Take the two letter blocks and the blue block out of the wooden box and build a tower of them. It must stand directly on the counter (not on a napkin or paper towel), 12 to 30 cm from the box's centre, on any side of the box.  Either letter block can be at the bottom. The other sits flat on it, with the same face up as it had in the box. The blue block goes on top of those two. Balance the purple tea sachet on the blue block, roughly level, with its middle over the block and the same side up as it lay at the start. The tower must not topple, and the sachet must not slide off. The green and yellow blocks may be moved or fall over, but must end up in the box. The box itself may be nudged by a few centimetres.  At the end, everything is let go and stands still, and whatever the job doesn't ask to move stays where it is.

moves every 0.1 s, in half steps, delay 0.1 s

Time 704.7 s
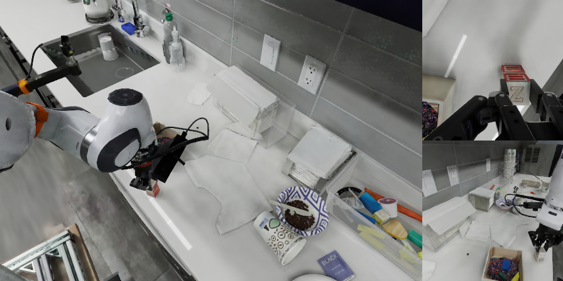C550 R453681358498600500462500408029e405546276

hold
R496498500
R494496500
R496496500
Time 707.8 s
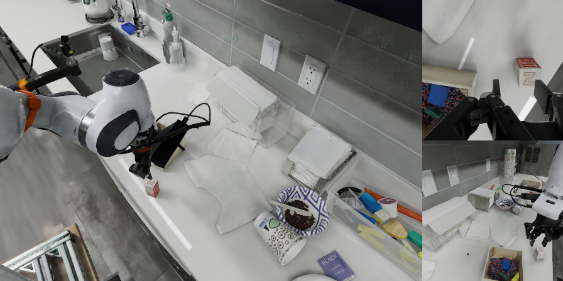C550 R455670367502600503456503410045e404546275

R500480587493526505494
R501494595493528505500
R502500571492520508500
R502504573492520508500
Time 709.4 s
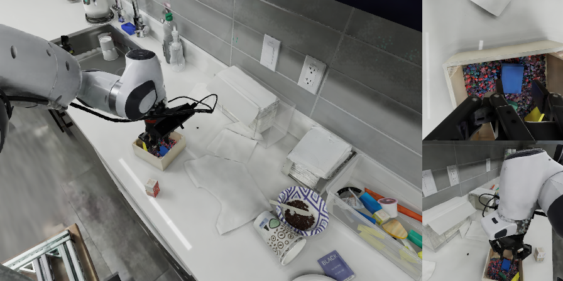C550 R457681396501600499433500426039e414553305

R497516508
R496514506
R496514506
R495516504
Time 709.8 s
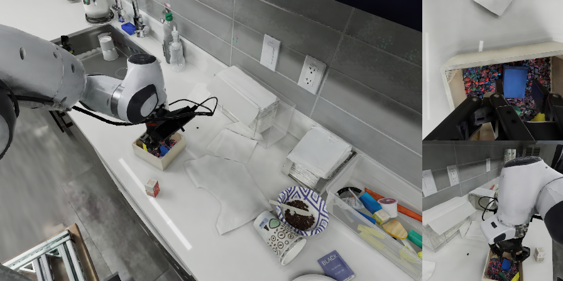C550 R457685397501600499433500426039e414554307

R495510504
R495504504
R493500505
R493496505
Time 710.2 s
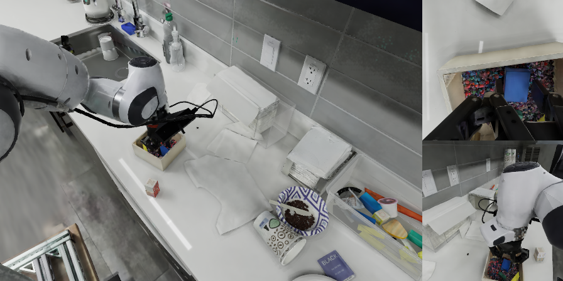C550 R458687397501600499433500426039e415555308

R493496505
R494496502
R496496502
R498496501
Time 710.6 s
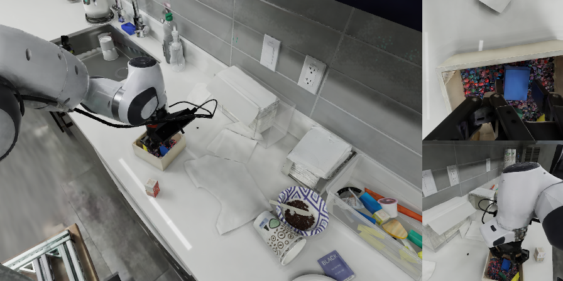C550 R457687397501600499432500426039e415555308

R500496500
R502496499
R504496498
R502496499
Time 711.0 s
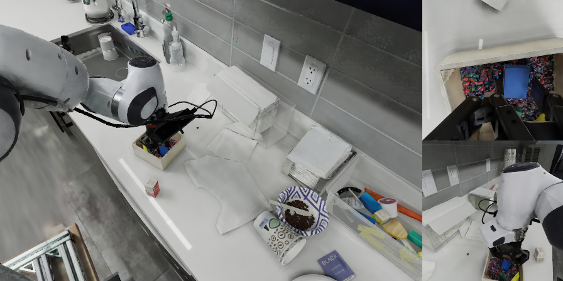C550 R457687397500600499432500427039e415555308

R502496499
R500496500
hold
hold
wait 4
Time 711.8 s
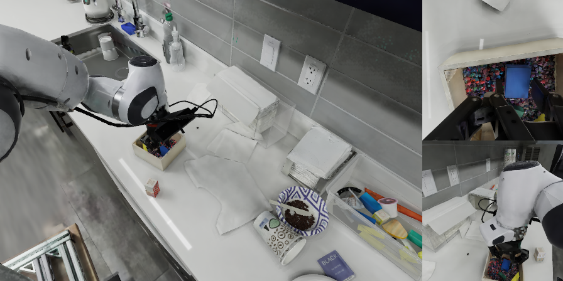C550 R457686398500600500432500427039e415555308

R498500496
R498500496
R498500496
R498500496
R498500496
R501504497500502500500
R504508498500504500500
R504514498
R504518498
R501524497
R501526497
R503524501
R504522505
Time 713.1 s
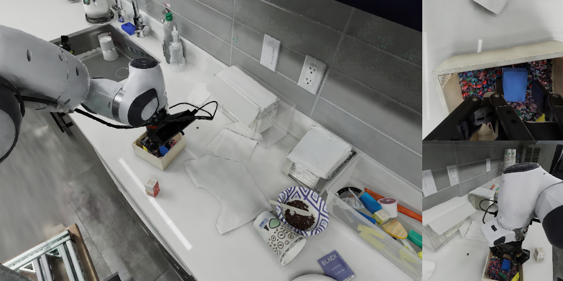C550 R457687396500600499432499427039e415555308

R506518508
R506516508
R507516510504504498461
R507514510504504498461
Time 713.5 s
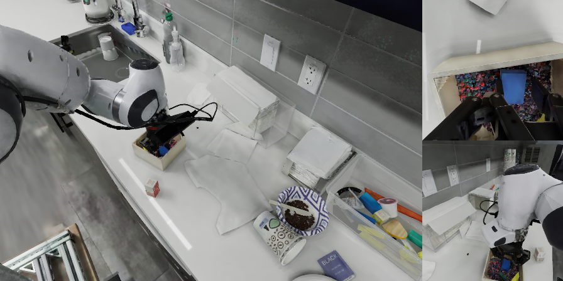C550 R457688396500600499432499427037e415555308

R505514507502502499465
R502512504500502500472
R501500502500500500472
R501488502500500500472
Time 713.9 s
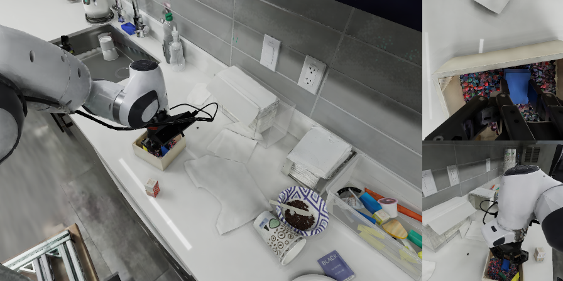C550 R457688397500600500431500428027e415555308

R501448502
R501408502
R497370477498496501490
R492346449496492502490
R488372416496482502490
R487410393497474499490
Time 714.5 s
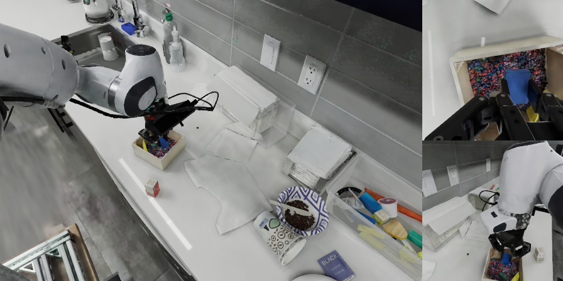C550 R457672396500600502432501427027e412552300

R485448376496468500490
R486472391496472500490
R485480391496470500490
R486482389496470500490
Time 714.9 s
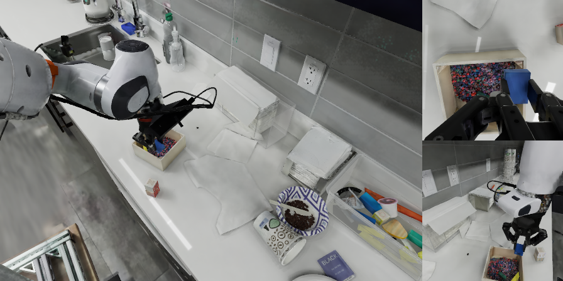C550 R456668385499600502439501421027e408548288

R485484383497466499490
R488482399497472499490
R489494407499474498490
R489502418499474498490
